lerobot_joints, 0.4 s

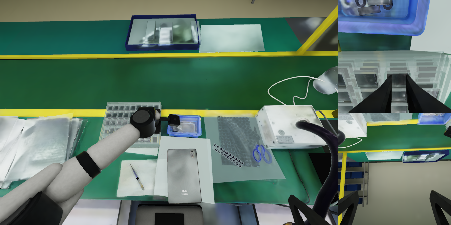R joints 52 71 127 -141 5 -67 -68, 279 -262 380, 79 -3 -61, 5 100 1, 89. L joints -50 12 -57 -69 -25 42 -73, 537 58 50, 0 -1 -100, -100 -2 0, 17. Camera 298 -26 652, 47 3 -88, 1 -100 -3
{"right_j1.pos": 51.9, "right_j2.pos": 70.7, "right_j3.pos": 126.8, "right_j4.pos": -141.4, "right_j5.pos": 4.9, "right_j6.pos": -66.6, "right_j7.pos": -68.5, "right_grip.pos": 99, "left_j1.pos": -49.7, "left_j2.pos": 12.4, "left_j3.pos": -57.3, "left_j4.pos": -68.6, "left_j5.pos": -25.1, "left_j6.pos": 42.2, "left_j7.pos": -73.2, "left_grip.pos": 19}

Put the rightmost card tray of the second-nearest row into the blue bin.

{"right_j1.pos": 51.9, "right_j2.pos": 70.7, "right_j3.pos": 126.8, "right_j4.pos": -141.4, "right_j5.pos": 4.9, "right_j6.pos": -66.6, "right_j7.pos": -68.5, "right_grip.pos": 99, "left_j1.pos": -49.6, "left_j2.pos": 12.3, "left_j3.pos": -57.2, "left_j4.pos": -68.2, "left_j5.pos": -25.2, "left_j6.pos": 41.9, "left_j7.pos": -73.1, "left_grip.pos": 31}
